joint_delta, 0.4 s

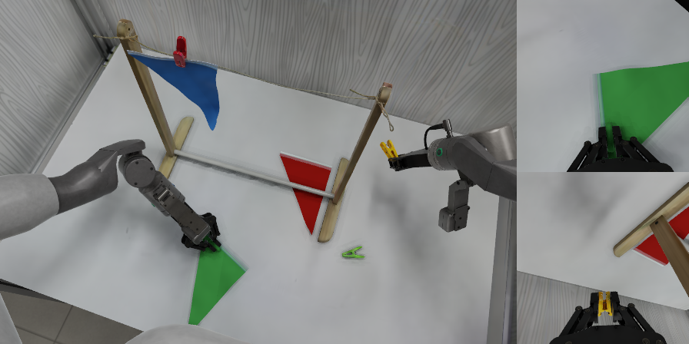R joints 93 34 -118 -71 -83 -38 -10, 561 -146 148, 28 33 -90, -64 76 8, 15. L joints -51 57 91 -80 -20 -24 -56, 292 180 17, -24 -66 -71, -91 42 -8, 9. Camera 134 23 897, 38 13 -92, 31 -95 0

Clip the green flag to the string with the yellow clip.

R520517515495536472504496 L503545500422560524565491
